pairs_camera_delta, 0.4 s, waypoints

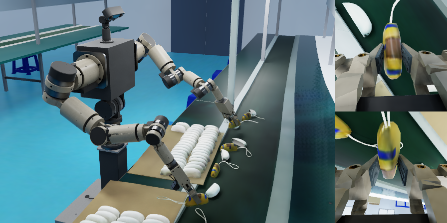R 110 337 1424, 52 78 35, -28 -24 93, 27. L 392 67 2161, 49 71 50, 60 14 -79, 27. Camera 861, 0 -94 -34

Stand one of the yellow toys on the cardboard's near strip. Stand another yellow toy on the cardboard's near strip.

R: position x=+1 y=-8 z=-4 rotation rx=-0.1 ry=+0.1 rz=+0.0 grip=-27 | L: position x=+0 y=-7 z=-2 rotation rx=+0.0 ry=+0.1 rz=+0.1 grip=-27
